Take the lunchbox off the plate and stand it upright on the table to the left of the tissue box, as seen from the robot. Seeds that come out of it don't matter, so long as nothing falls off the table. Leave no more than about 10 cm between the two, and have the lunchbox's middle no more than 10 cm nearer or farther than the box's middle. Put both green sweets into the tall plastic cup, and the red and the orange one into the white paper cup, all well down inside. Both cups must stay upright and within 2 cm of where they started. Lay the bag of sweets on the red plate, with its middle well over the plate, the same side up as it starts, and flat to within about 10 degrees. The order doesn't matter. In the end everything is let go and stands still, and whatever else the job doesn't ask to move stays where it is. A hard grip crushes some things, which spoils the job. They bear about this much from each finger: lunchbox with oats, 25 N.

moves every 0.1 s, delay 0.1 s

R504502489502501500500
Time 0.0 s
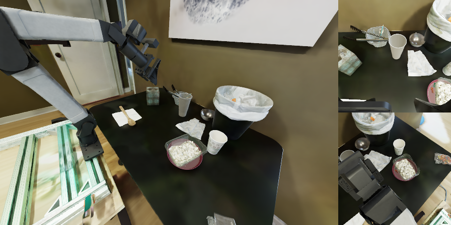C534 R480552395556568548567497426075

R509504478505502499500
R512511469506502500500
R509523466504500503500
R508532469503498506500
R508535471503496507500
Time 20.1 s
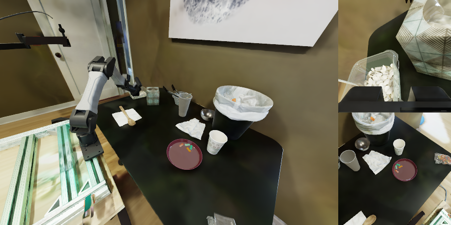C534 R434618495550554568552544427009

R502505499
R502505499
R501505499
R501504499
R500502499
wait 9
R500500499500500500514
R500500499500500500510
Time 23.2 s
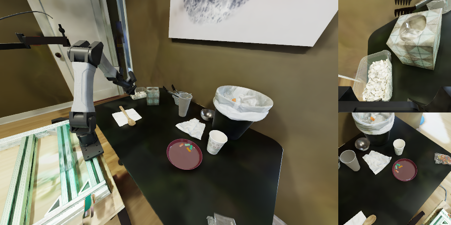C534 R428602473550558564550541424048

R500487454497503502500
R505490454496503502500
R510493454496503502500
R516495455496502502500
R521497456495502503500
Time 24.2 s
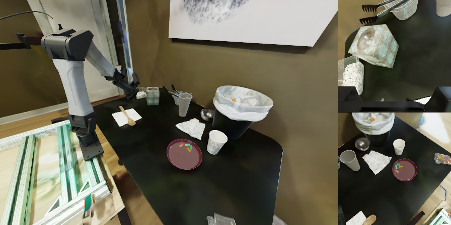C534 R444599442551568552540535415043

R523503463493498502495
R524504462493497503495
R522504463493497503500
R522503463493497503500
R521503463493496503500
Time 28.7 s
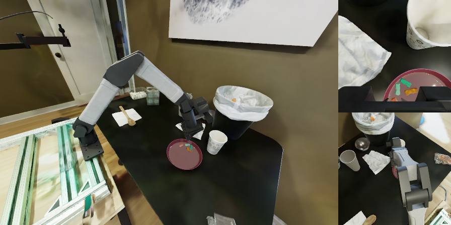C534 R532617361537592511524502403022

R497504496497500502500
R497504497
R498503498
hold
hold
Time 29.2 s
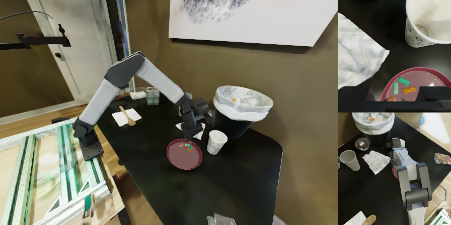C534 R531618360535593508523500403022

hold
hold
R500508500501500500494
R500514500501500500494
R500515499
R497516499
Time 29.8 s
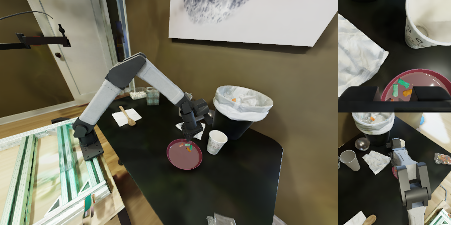C534 R532620360536593508523500403017

R496515499
R495513499
R493513498
R493514498
R492515498
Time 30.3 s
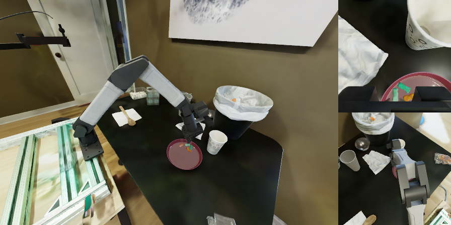C534 R534623360537592509524500403017

R490517498
R490518498
R489517498
R489514498500500503500
R489511498500500503500
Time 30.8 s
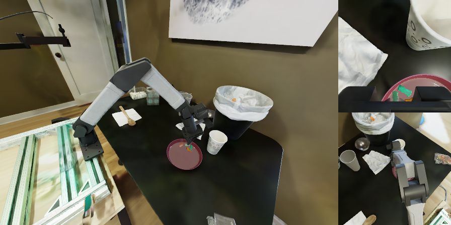C534 R534626360538592509524499403017

R490509498
R490509498
R490509498
R492507498
R496503499
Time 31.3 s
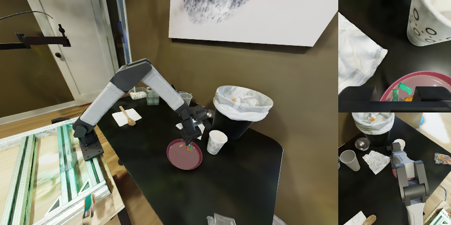C534 R532628360536593508524500403017

hold
hold
hold
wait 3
R501499500500500500489
R501499500500500500489
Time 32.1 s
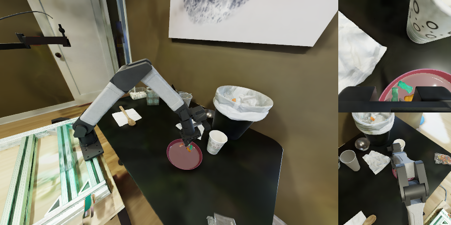C534 R531628359535593508523500403009

hold
hold
R502479500501498496500
R503459500502496493500
R501441504503494490500
R503424511505493487500
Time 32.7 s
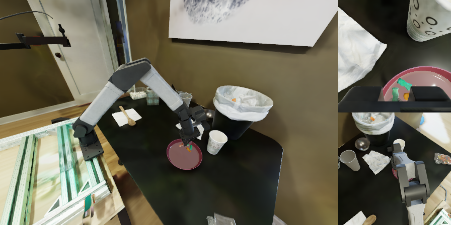C534 R529625358536593509526500403009

R502422528505491486500
R498429543506490487500
R494445548505490490500
R490456548505491492500
R492456545505493492500
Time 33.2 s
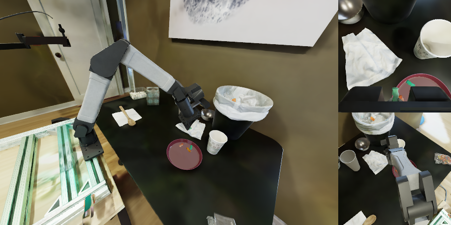C534 R530603369547586517535499406009

R494451544505495491500
R496447543506495490500
R499444542506496489500
R501442540506497488500
R501442539506497488500
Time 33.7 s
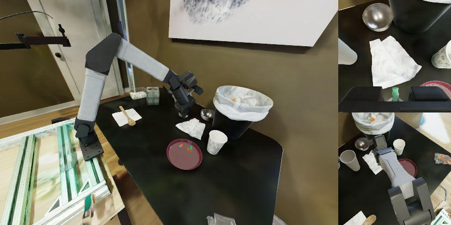C534 R526593385550583526545501411009

R500442538506497488500
R499443537506497488500
R500445537506497489500
R500446538505497489500
R502449541505497489500
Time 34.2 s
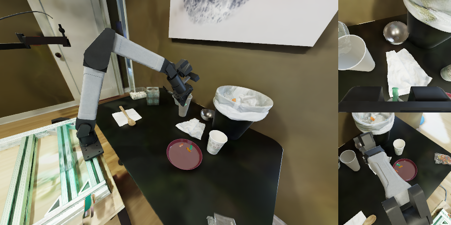C534 R525583398553578532551500414009

R503453543505496490500
R506462544505496492500
R508474544503496495500
R510489544501496499500
R510498544501496500500
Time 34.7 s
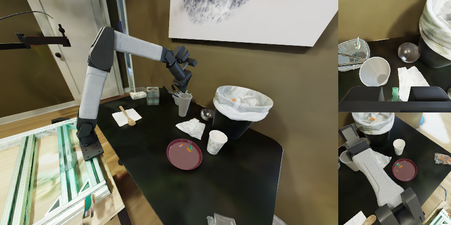C534 R527570414557572540558498419009

R512498546502496499500
R512495546502496499500
R512500542502496498500
R512507537502497498500
R509517526
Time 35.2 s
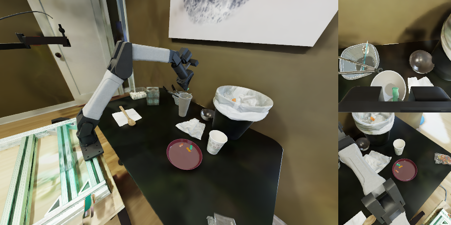C534 R532574430554572543564498423009

R507521518
R505518513
R503513511
R500513509
R498517508
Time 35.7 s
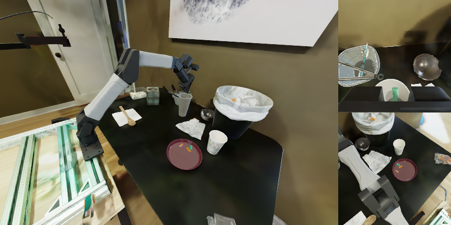C534 R536580435555571545564498423009

R497520507
R497520506
R497518507
R497516507
R497516507
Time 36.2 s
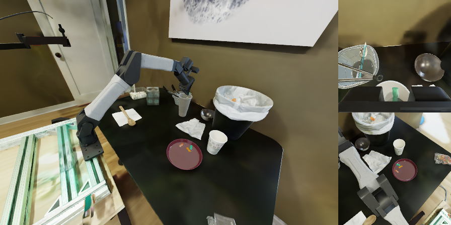C534 R538585436555571545564498423009

R496513506
R495511505
R495509505
R495508505
R495507505
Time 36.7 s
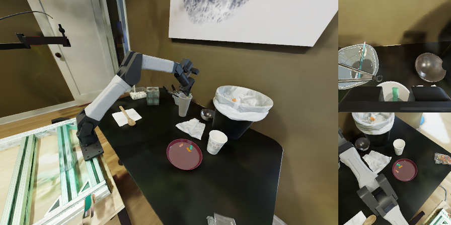C534 R538587437555571545565498424009

R496505503
R499502501
hold
R501499499
hold
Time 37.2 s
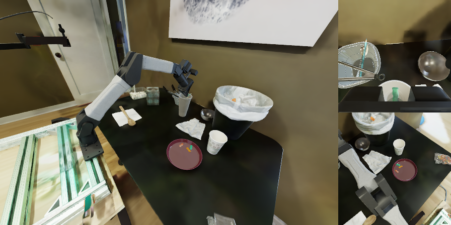C534 R536589438554572544564499423008

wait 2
R502491500501500499519
R502483501502500499519
R496463496502500498512
R491442493503500496500
R487437484504499496500
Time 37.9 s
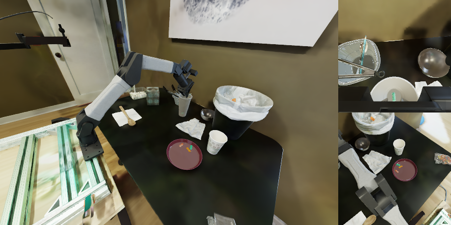C534 R534590436551575542564499423026

R485429476505498494500
R481432473504497494500
R487455466502496496500
R492479460499494499500
R494496457497493501500
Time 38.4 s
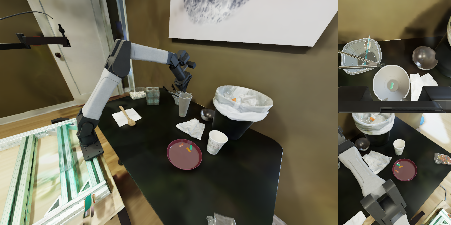C534 R528577427551575542565498424026

R495499457497491502500
R494492460498490500500
R494484462499489499500
R494481462499489498500
R494483462499489498500
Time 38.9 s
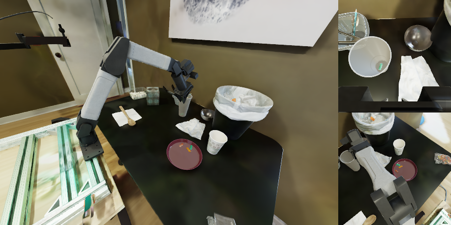C534 R526587409542583538569499428026

R494489462499489499500
R495493462498489499500
R497495462498489500500
R500496464498489499500
R505497465498489499500
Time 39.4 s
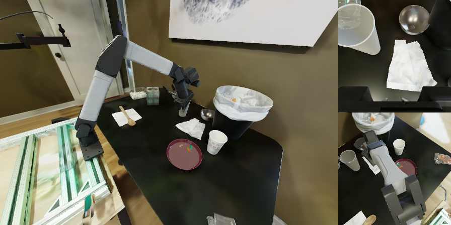C534 R524592391533587536574500433026

R506501467498489499500
R511505469498488499500
R514511470497489500500
R517519471497489501500
R521519473497489500500
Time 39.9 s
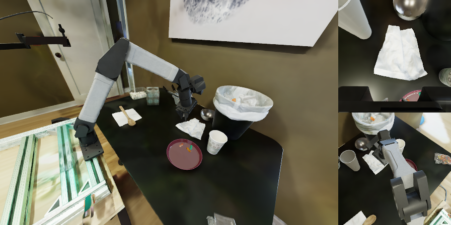C534 R526600375524591533580500441026

R523515475498489499500
R523515475498489499500
R522514476498490499500
R520513479498491499500
R518510482498492499500
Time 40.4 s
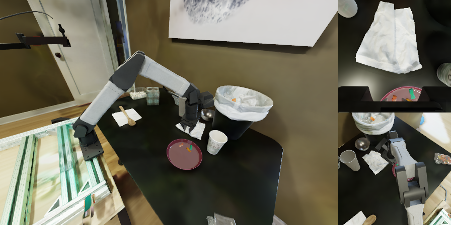C534 R531611365516594530585502447026

R517505486499492498500
R516502487499493497500
R515499489500495497500
R514498490500496497500
R513497491500496497500
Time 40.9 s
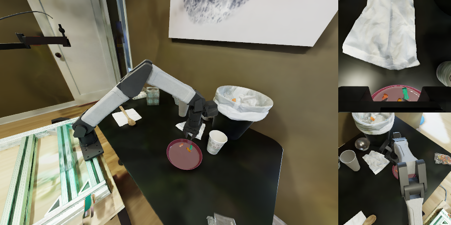C534 R533617359512595528588503452026

R512497492500496497500
R512496492500497497500
R512497492500497498500
R511496492500497498500
R511494494500498497500
